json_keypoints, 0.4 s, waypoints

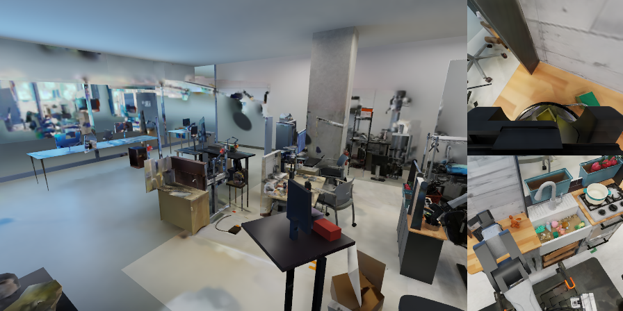R 570 142 186, 49 40 -78, 49 -86 -14, 53. Camera 1027 2990 1475, 56 -79 -25, -81 -58 0
{"arm": {"points": [511.3, 94.2, 279.2, 552.0, 173.4, 190.9, 587.6, 110.3, 180.9]}}

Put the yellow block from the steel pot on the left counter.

{"arm": {"points": [515.7, 95.1, 281.1, 558.3, 173.6, 193.1, 594.7, 110.7, 184.9]}}
